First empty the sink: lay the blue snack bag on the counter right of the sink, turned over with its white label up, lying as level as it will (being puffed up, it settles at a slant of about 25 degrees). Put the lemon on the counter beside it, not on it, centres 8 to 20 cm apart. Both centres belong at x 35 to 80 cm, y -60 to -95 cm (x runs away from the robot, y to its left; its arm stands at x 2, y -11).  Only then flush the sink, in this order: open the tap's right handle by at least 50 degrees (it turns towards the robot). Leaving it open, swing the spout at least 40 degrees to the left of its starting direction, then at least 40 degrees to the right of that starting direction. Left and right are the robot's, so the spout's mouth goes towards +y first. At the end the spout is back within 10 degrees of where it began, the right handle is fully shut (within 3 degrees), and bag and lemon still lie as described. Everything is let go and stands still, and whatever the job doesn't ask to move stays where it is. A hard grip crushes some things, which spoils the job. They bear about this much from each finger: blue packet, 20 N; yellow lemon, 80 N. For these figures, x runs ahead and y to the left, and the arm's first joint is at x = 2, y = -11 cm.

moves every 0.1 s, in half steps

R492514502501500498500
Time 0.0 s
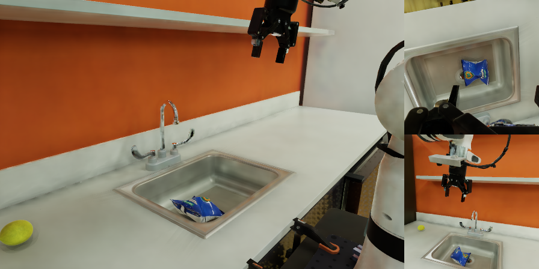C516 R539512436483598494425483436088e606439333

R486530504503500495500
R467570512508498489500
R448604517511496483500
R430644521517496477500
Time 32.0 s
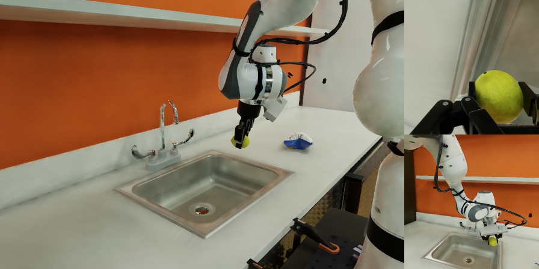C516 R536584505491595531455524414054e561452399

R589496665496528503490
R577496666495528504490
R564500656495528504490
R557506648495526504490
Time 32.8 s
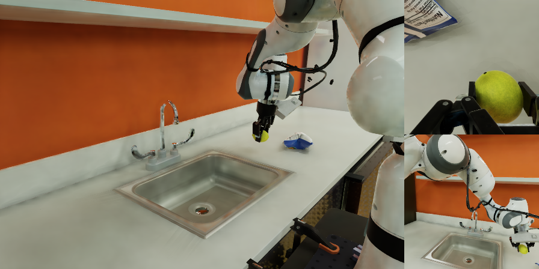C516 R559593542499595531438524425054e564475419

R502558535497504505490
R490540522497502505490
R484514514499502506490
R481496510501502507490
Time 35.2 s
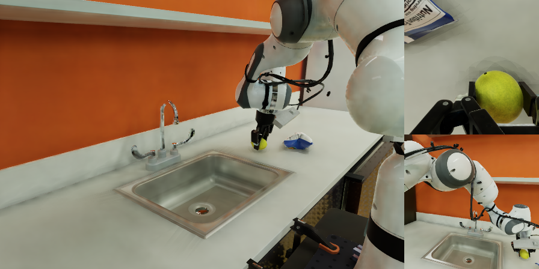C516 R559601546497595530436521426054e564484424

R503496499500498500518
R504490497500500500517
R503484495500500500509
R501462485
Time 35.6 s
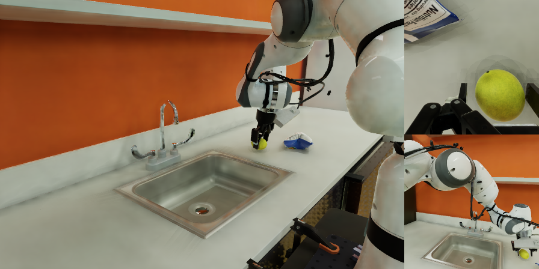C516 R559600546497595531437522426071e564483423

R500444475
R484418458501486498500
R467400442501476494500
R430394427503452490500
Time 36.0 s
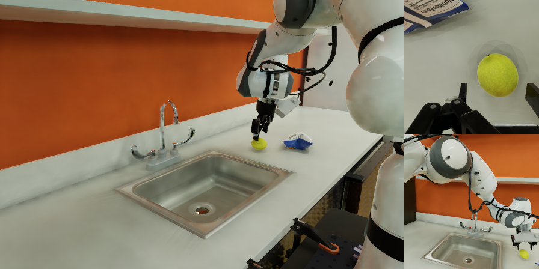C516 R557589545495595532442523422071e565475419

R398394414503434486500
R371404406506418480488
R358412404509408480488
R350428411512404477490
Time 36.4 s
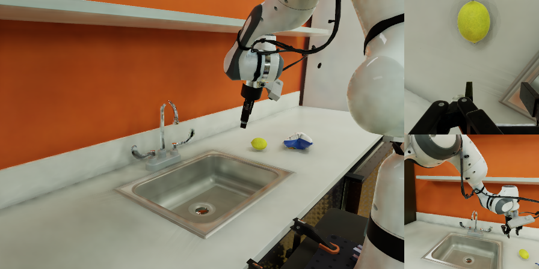C516 R537574535489594532480530407059e563463411

R347442421515402476500
R343458437518402475500
R337472449521402477500
R344490465522410480500
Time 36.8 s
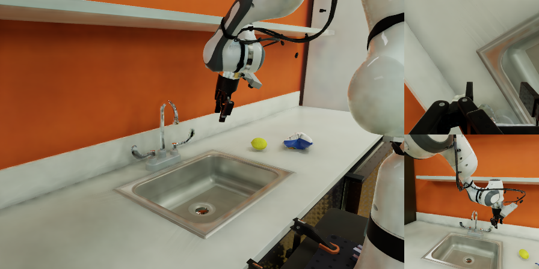C516 R512566526482593532530536412059e561458406

R353502478522416480500
R384518497519436485500
R407532516517452489500
R441540530514474496500
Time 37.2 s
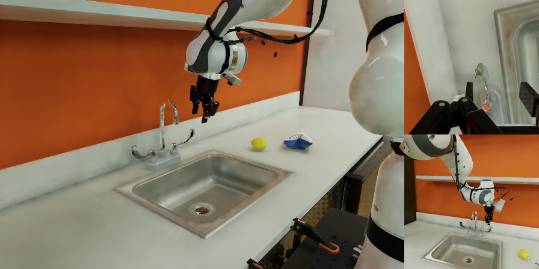C516 R496566521479593531559537428059e558459405

R464542538510486498500
R479532534509494500500
R484520530506498501500
R484512526506500501500
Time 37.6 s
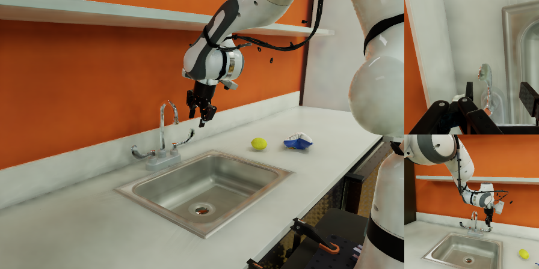C516 R493571523478592531563538432059e557463408

R486506522506500501500
R487506520506500501500
R488508518506500501500
R490508515
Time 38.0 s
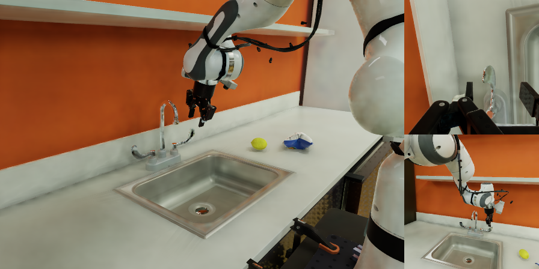C516 R493571524478592533564539433059e556464409

R490508510
R493506505
R495500502
hold
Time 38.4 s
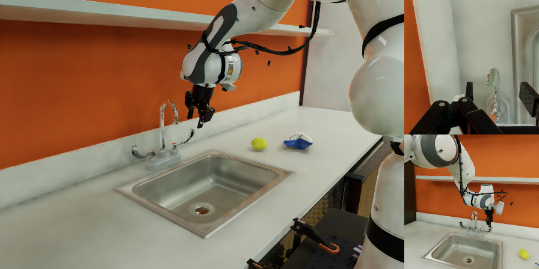C516 R491572525478591534564540434059e556465410

R501496498
R502496496
R502498496
R502498496
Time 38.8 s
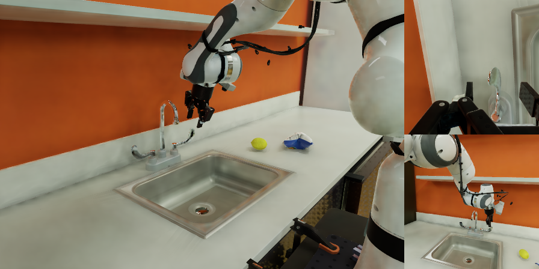C516 R491572526478591534563540433059e556465410

R502498496
R502498496
R502498496
R502498496
R502504496
R501510498
R499526502
R497542505
R495560509
R492572516
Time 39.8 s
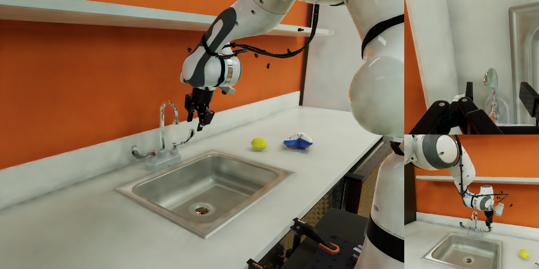C516 R491576525478592533563539433059e555467411

R490568519
R490558524
R494540520501508503500
R500524513500514504500
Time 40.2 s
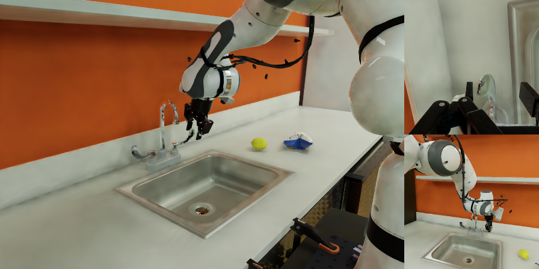C516 R490584525478592533562539432059e554471414

R507512499494532511473
R516506486492546516473
R521506468485564524476
R529506450482576529485
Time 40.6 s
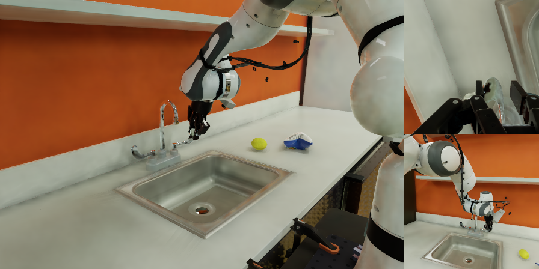C516 R490584526477591534545541421038e553472414

R532506431478584529495
R533504418477588531500
R526502412475590530500
R520500407474590532500
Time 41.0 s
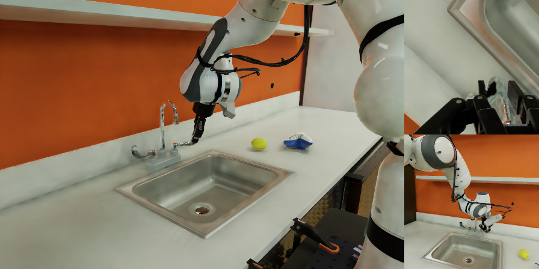C516 R492585518477591535495534406032e550467408

R512500409475586530500
R506498412478582529500
R505500426482568522500
R505500439486554518500
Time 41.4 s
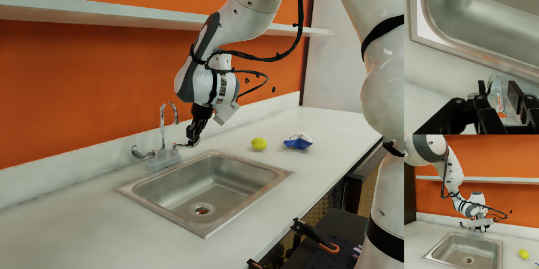C516 R491585508477591534455521413032e547462403

R512500461493530510500
R518500480496510503500
R526488494500492496500
R530474503505482491500
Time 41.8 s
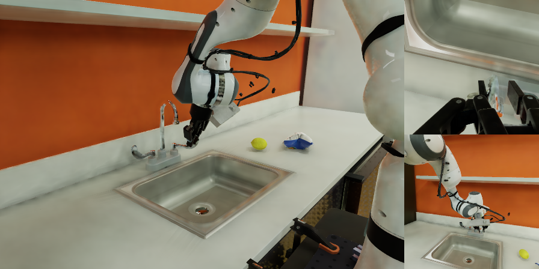C516 R490585506477591534448518417032e546461401

R532450495504484493516
R534428482502488496516
R536414445496506507514
R538406412492520516505
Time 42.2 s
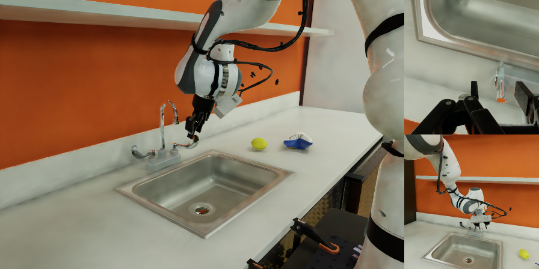C516 R492576506476590536449520416049e549456397

R535410378488538527500
R528414354486550535500
R508416357488548532500
R494418367490542527500
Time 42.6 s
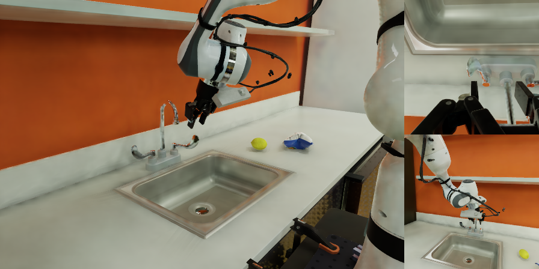C516 R493563491470588537430506429049e556445384

R478424397494528520500
R471430428496518512500
R478448456499510506500
R486466475499506502500
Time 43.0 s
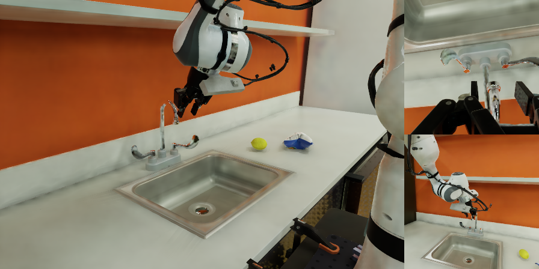C516 R486553481467586539423500436049e559439374

R501486485
R509496491
R514502491
R514502491
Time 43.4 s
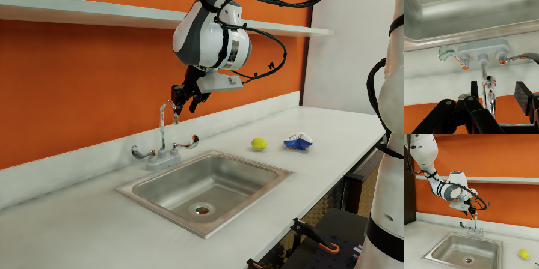C516 R486551480467586540422500437049e560439373

R512502490
R512502490
R509500491
R506498494
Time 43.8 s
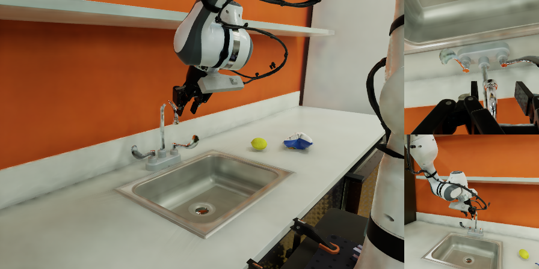C516 R487552480468586539422500437049e560439373

R503498495
hold
hold
hold
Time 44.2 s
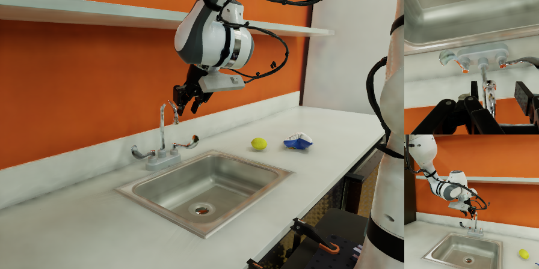C516 R487551479468587539423500437049e560439373

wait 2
R495502509
R490506515
R474512532
R461518547
R447524565
R437530575
R439532572
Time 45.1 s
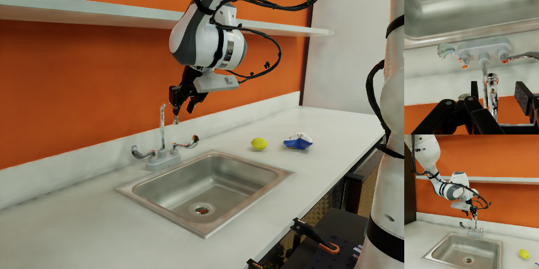C516 R483553484469587539423501436049e556441376

R443530565
R448526543499506502500
R451518524499512502500
R446512508501520503488
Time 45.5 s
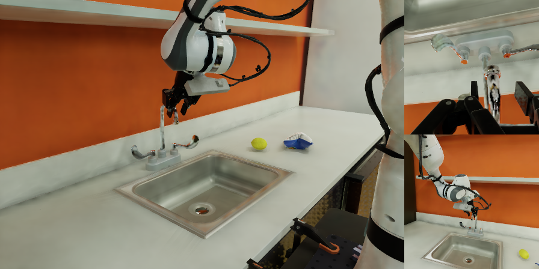C516 R477555488470587540421500439048e551444380

R441508496503524504488
R434508497503530504491
R428508500505532503500
R418508509507534504500
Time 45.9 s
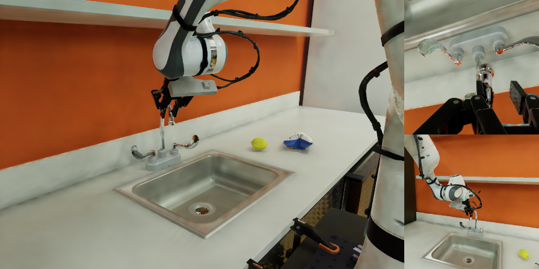C516 R471555485475586543413499451037e545446376

R410508516508534502500
R418508522508530502500
R427506527507524499500
R446506528507514499500
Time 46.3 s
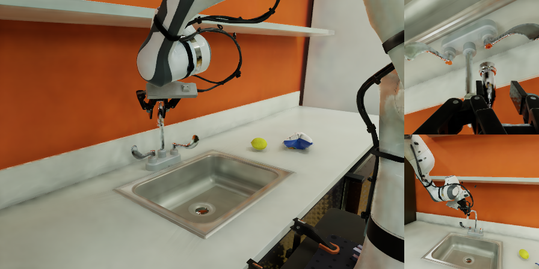C516 R463556485480586548407499464038e536449372

R463504528505508498500
R473504524505502498500
R480502521
R482504517
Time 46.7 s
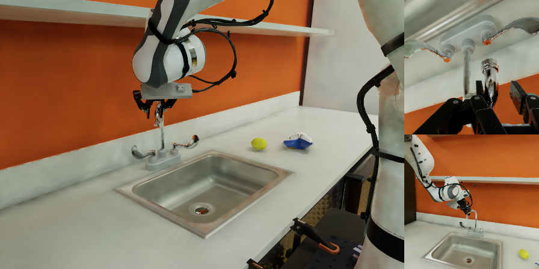C516 R461556486482585549406499466038e533451371

R481504515
R482504513
R485504510
R490502506
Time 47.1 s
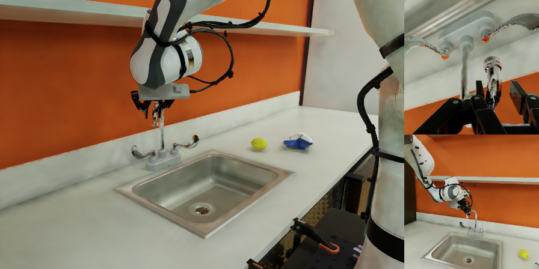C516 R459556488482585550406500466038e532452372

R495502504
hold
hold
hold
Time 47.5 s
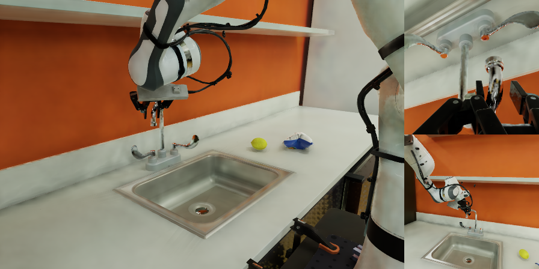C516 R458556488482584551406501466038e531453372

R504498497
R504500497
R504500497
R503500495
R503500495
R501500494
R501500494
R511500492499496502500
R521500491497490501500
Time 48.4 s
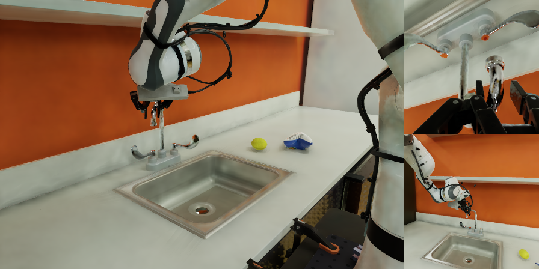C516 R459556488482584550406500466038e532453373

R543500491497480501500
R562498490496468498500
R574494492496464498500
R578490494496462498500
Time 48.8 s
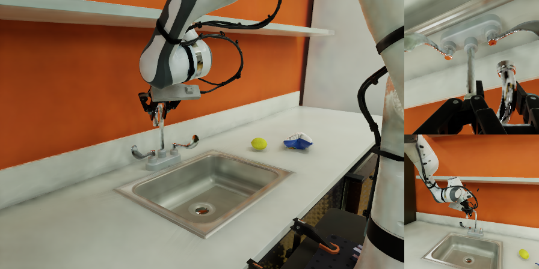C516 R464557489476585546411500455038e538450377

R580490504496462498500
R577490514497464496500
R571492524499464497500
R567494531499462497500
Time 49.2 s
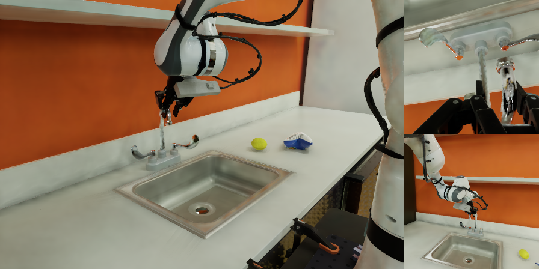C516 R472556491470586541419499442038e547447382

R561498544499458497500
R557500555499456497500
R544500571499454497500
R530502584501452498500
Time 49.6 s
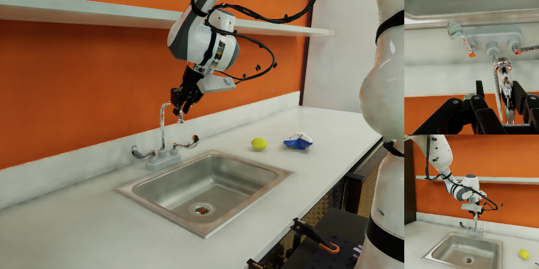C516 R481555498462587533434499425038e556447388

R513508577501458498500
R503512572502466501500
R493514551502478501500
R488514535501488503500
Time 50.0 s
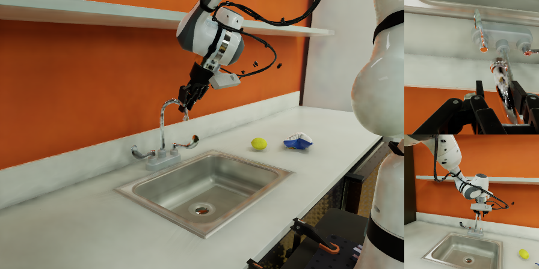C516 R484554506459587527445500416038e558450394

R489514521499492502500
R488514514
R492514511
R494514511
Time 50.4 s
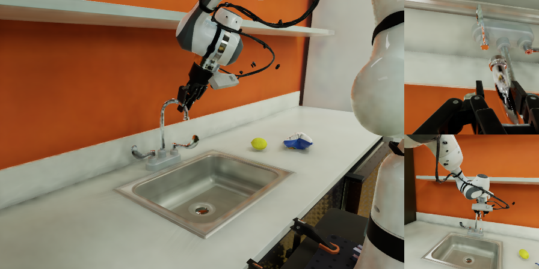C516 R483555507458587526447500415038e558451396

R497512510
R501510507
R502506505
R504504502
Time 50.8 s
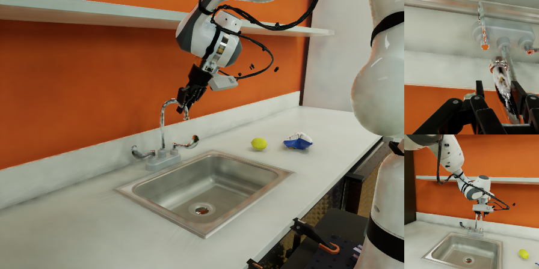C516 R482556508457587525448499414038e557452397

R504500500
R504500500
R504498500
R504498500
R504498500
R504498500
R504498500
R504498500
R503498499
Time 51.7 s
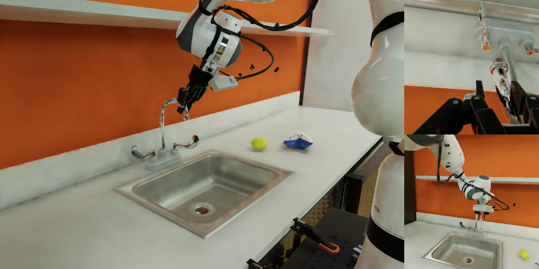C516 R482556508457587525448499415038e557452397

hold
R499498488501506498500
R500498479501510498500
R497498455500524500500
R494498431500536500500
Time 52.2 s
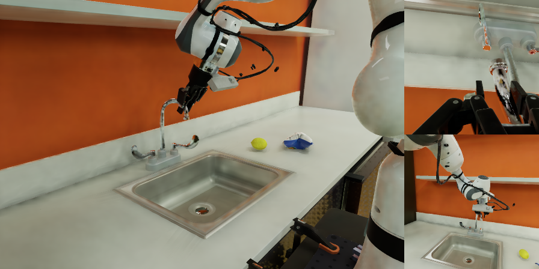C516 R482557508458587528444499417038e556452396

R483498409500544500500
R474498396501546498500
R469496400501542498500
R459496403499538502500
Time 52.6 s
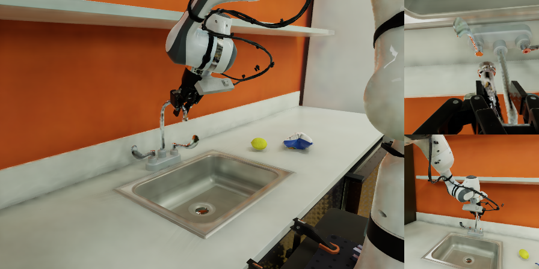C516 R480557499467587536428501431038e552448388

R457494418500528504500
R462496435500522504500
R475496453501514503500
R486498467501508503500
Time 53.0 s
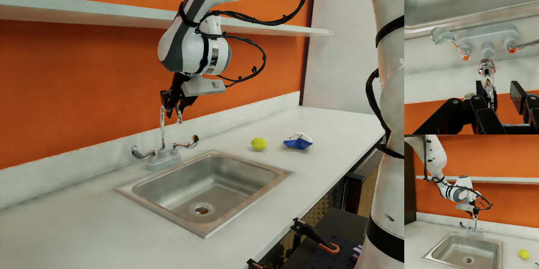C516 R476557493470587539421501438038e549447383

R492498473
R493498476
R493498476
R493498476
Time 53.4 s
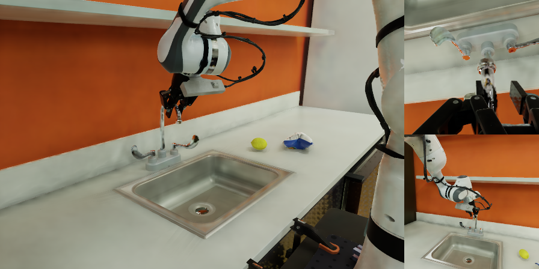C516 R476556493470587540421501439038e549447383

R493498476
R496498478
R498500483
R500500491
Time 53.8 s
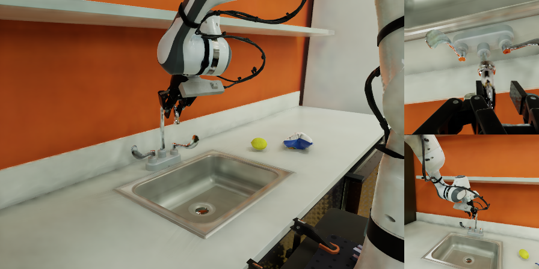C516 R475556490470586540420500440038e549446382

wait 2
R498502504
R500502504
R500502504
R500502504
R500502504
